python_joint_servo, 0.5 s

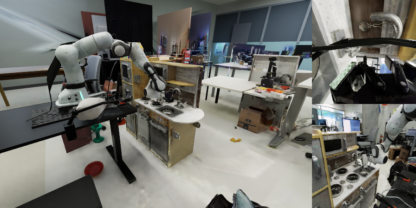R joints -23 70 6 -79 165 137 -90, 804 -215 138, 96 -13 -25, 25 -1 97, 51. Camera -111 -1161 590, 53 76 -38, 82 -58 0
arm.servo_j([-0.393, 1.216, 0.113, -1.373, 2.880, 2.387, -1.566])
arm.gripper.move(0.051)

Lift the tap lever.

arm.servo_j([-0.433, 1.517, 0.214, -0.948, 2.855, 2.402, -1.626])
arm.gripper.move(0.055)
